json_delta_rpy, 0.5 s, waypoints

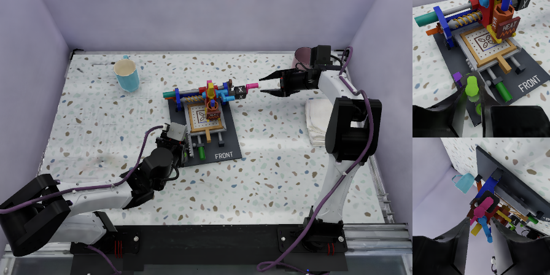R 480 -188 131, 38 71 -59, -76 -12 -64, 33. L 276 86 113, 91 -31 -26, -33 -95 -1, 18. Camera -168 10 949, 48 0 -88, -1 -100 0

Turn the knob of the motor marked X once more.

{"right": {"position": {"x": -1.2, "y": 0.6, "z": 3.8}, "rotation": {"roll": 0.4, "pitch": -0.3, "yaw": 0.0}}, "left": {"position": {"x": -0.4, "y": -8.1, "z": -0.1}, "rotation": {"roll": -0.8, "pitch": -0.2, "yaw": -2.0}, "grip": 0.00}}
